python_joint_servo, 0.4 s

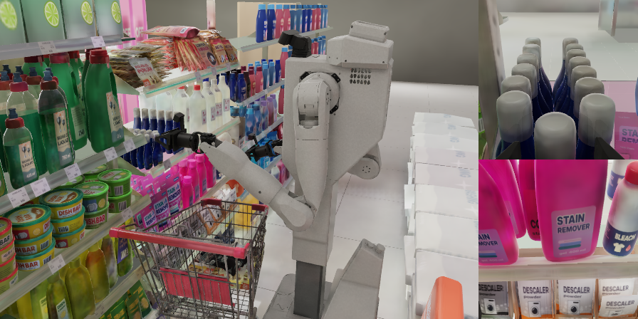R joints 31 -3 -3 126 -4 -27 1, 445 -234 -436, 93 2 -37, 2 -100 -3, 89. L joints -5 10 11 -128 13 34 3, 570 320 -187, 100 1 0, 1 -100 0, 42. Camera -331 1674 301, 36 -87 -34, -92 -38 0
right.servo_j([0.539, -0.045, -0.044, 2.202, -0.076, -0.472, 0.018])
right.gripper.move(0.089)
left.servo_j([-0.093, 0.175, 0.188, -2.237, 0.228, 0.596, 0.051])
left.gripper.move(0.042)

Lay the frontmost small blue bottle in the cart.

left.servo_j([-0.071, 0.177, 0.181, -2.214, 0.224, 0.595, 0.048])
